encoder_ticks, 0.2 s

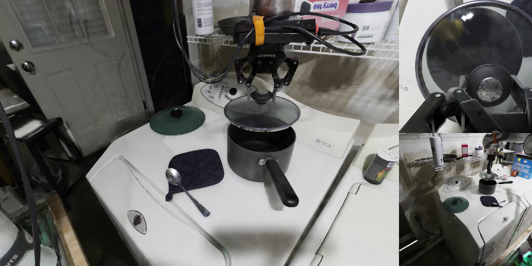R joints -4 20 -17 -88 5 107 -51, 625 -212 222, 0 0 -100, -49 87 0, 56. Camera 200 -460 449, 53 63 -57, 73 -68 -8
2001,2271,1852,1052,2110,3261,1470,56

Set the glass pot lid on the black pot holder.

2002,2268,1852,1047,2110,3262,1469,15
